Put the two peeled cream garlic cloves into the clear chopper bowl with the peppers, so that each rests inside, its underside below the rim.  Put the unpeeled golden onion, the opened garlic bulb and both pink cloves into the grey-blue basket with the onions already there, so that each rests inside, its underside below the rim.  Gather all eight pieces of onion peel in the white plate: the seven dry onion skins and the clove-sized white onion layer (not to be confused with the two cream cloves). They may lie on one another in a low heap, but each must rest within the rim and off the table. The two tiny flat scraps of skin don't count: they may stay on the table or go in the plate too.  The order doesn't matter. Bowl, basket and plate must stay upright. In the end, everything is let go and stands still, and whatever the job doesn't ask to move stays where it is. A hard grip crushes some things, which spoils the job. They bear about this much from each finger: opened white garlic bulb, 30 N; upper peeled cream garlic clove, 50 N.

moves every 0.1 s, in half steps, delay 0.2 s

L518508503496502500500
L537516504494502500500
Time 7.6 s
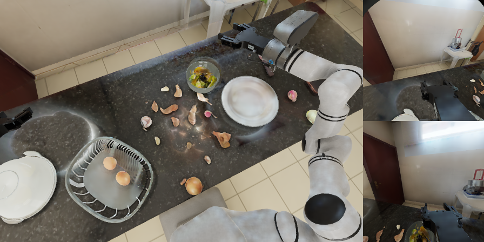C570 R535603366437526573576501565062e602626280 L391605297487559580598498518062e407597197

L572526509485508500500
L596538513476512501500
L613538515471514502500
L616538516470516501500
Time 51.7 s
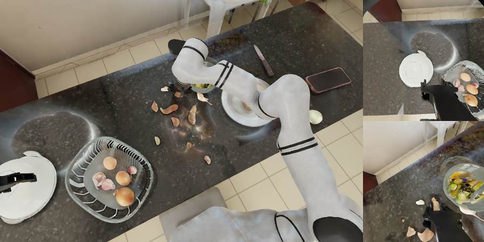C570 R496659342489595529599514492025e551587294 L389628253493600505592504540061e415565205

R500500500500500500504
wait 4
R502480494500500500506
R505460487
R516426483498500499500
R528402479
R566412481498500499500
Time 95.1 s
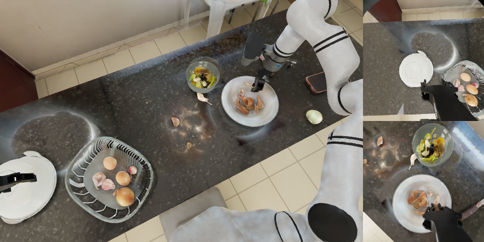C570 R571652342500600501530499596018e591581294 L389628253493600505592504540061e415565205

R496508499500498500513
R497500501500498500508
hold
hold
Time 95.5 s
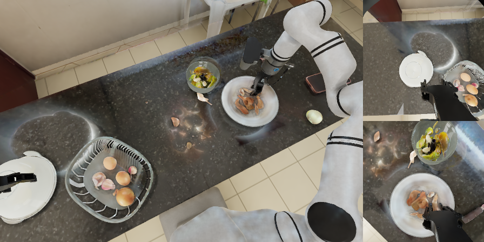C570 R571655341500600501529499596030e593583294 L389628253493600505592504540061e415565205

hold
hold
hold
hold
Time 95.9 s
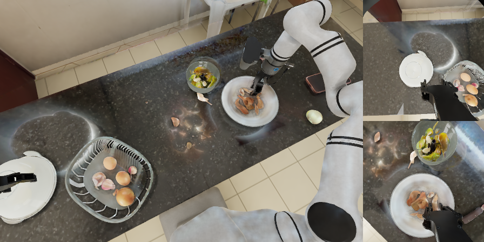C570 R571655342500600501529499596030e592583294 L389628253493600505592504540061e415565205

hold
hold
hold
R500480500
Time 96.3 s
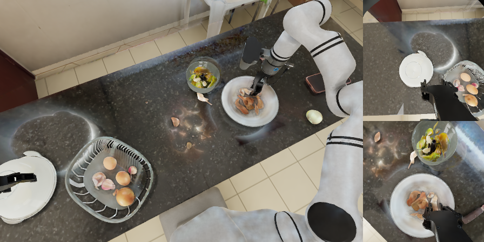C570 R571655342500600501529499596030e592582294 L389628253493600505592504540061e415565205

R500458500
R470450490502510501500
R442452477504520501500
R409468464503524503500
R396480458501530503500
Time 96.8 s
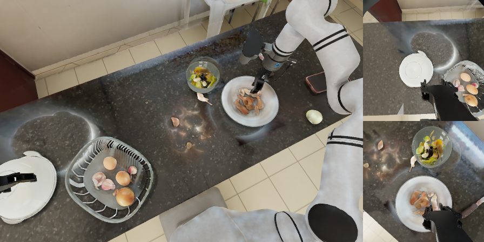C570 R567648340501600501535499594030e590579294 L389628253493600505592504540061e415565205

R387492453501532503508
R385496454503534503508
R387502453503536503512
R389504454501536503508
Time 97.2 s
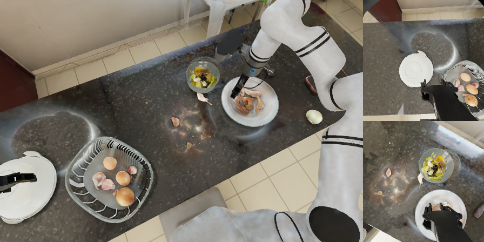C570 R547644331499600502559499580035e583578295 L389628253493600505592504540061e415565205

R389506454501536503507
R387508453503538503500
R386510452503534503500
R386512452501532503500
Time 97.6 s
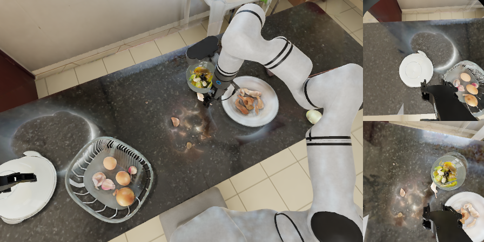C570 R525645322498600504582499558046e570579296 L389628253493600505592504540061e415565205

R391514454501528503500
R397514455502524501500
R425516466502516501500
R451516478500508500500
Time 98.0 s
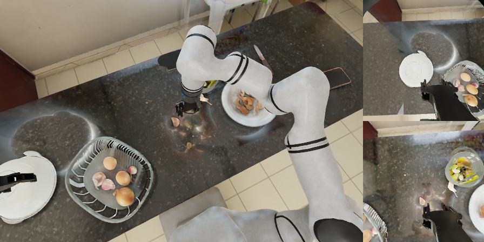C570 R503647313498600506594500535047e553580294 L389628253493600505592504540061e415565205

R481510493
R493502497
hold
hold
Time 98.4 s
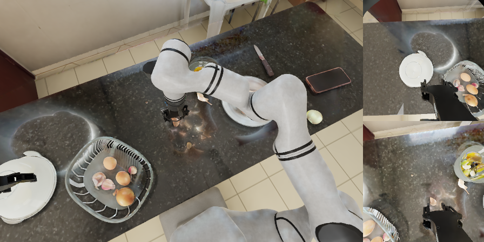C570 R494650310499600506595500530047e544580290 L389628253493600505592504540061e415565205

R497516501
R497532501
R500542500
R500542500
R499532502
